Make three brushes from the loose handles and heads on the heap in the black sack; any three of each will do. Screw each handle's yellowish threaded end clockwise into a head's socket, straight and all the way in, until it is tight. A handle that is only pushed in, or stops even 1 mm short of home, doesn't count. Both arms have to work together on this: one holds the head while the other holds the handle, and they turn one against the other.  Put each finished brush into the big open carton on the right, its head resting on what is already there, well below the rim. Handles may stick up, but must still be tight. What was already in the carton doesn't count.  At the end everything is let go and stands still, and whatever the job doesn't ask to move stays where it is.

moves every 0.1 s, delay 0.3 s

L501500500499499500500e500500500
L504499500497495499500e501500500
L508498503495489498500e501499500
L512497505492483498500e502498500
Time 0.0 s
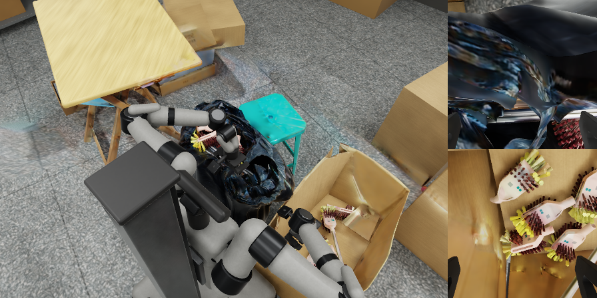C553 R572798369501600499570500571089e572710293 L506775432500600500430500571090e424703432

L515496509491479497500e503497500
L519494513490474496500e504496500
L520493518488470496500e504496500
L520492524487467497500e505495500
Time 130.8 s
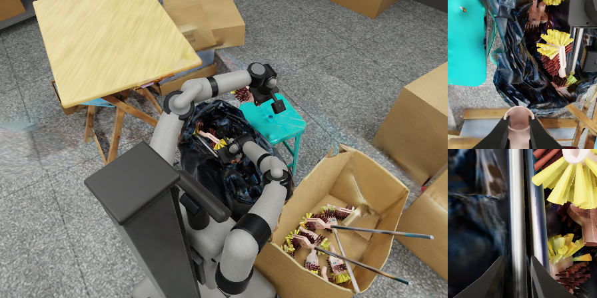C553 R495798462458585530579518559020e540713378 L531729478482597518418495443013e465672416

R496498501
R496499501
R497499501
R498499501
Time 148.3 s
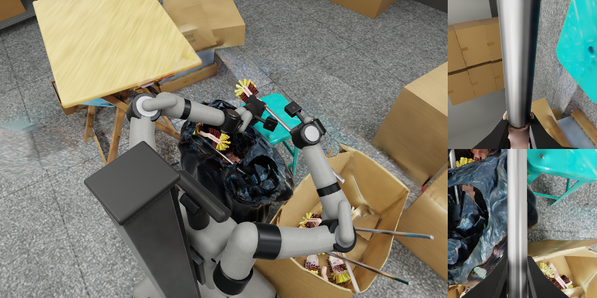C553 R564727436477587544582494557014e576710338 L539726475558537572469592478013e441672414

R493499499487500519490e487473512 L500499500506500490490e475550541
R492500500487499519490e484471513 L498504501505500490490
R492500500488499518490 L496509501504500491490
R493498500488500518490 L497506501505500491490
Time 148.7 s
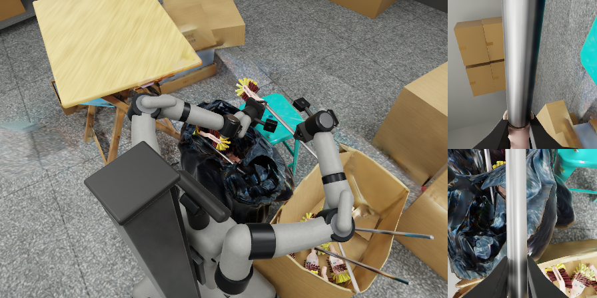C553 R564727436459586531581519556014e573703342 L539724475561523576480597486013e439679420

R494499500492499511490 L498506500503500494523
R495498501497499503490 L498503500501500498523
R495496501 L499496500502500499519
R497497500 L499499500
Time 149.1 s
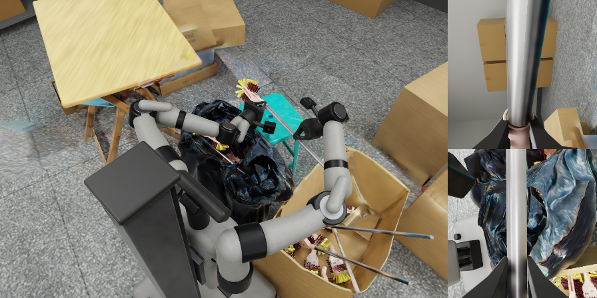C553 R563729435439578516573548549014e566692347 L539727475563511577493599492015e433697432

R498498500
R499498500
R499498500
R498498500
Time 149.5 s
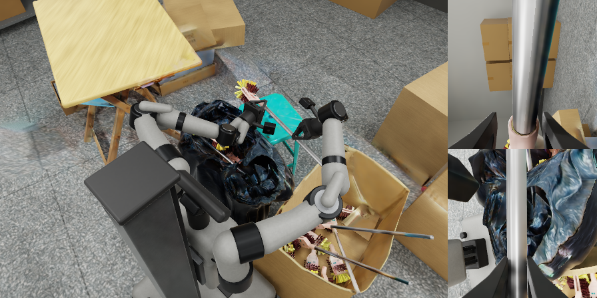C553 R562728436439578515573548550014e563690349 L539725475563509577494600493034e432699433

hold
hold
hold
hold
